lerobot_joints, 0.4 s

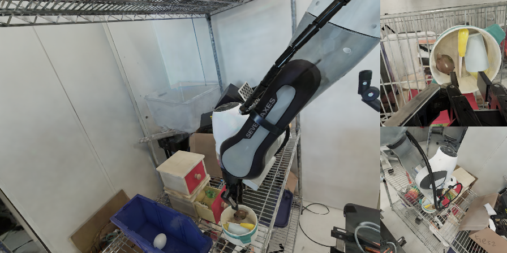R joints -9 31 4 -115 -2 149 -3, 623 -49 120, 7 2 -100, 1 100 2, 32. Camera 349 346 615, 66 -66 -36, -75 -61 -25
{"j1.pos": -8.9, "j2.pos": 30.9, "j3.pos": 4.1, "j4.pos": -114.8, "j5.pos": -2.2, "j6.pos": 149.4, "j7.pos": -2.9, "grip.pos": 36}

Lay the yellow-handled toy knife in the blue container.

{"j1.pos": -7.7, "j2.pos": 28.6, "j3.pos": 3.3, "j4.pos": -117.5, "j5.pos": -3.2, "j6.pos": 146.3, "j7.pos": -1.3, "grip.pos": 36}
